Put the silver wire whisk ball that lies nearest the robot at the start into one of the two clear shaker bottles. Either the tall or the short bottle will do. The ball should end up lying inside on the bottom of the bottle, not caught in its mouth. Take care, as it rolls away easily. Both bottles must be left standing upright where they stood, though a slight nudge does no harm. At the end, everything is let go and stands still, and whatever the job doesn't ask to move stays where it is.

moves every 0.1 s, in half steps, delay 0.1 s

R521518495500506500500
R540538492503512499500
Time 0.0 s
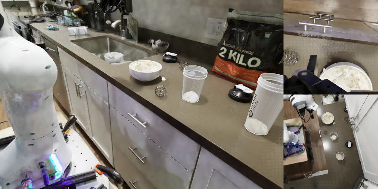C531 R476534428498600491428505569088e410460336

R563556488504516497500
R576566484504520497500
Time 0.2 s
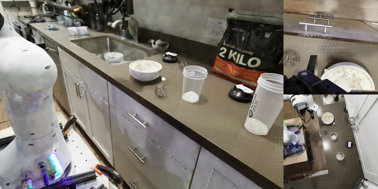C531 R480538428498600492430504571088e410460336

R582570483504522497500
R561552487502518496500
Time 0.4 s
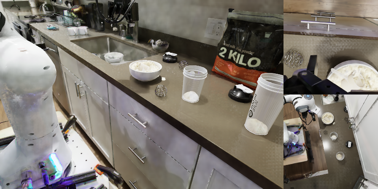C531 R485543426497600493434503575088e412459338

R561550487502518496500
R565552489501518494500
